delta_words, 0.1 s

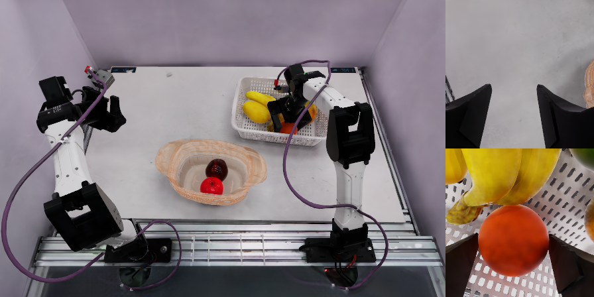R 216 886 624, -17 97 14, 95 12 30, 83. L -338 694 545, 34 59 73, 91 0 -42, 59. Camera 933, -2 85 52, 100 2 0

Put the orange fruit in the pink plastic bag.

R up 1 away 1 tipaway 0 open 1 L right 0 tipaway 0 open 1
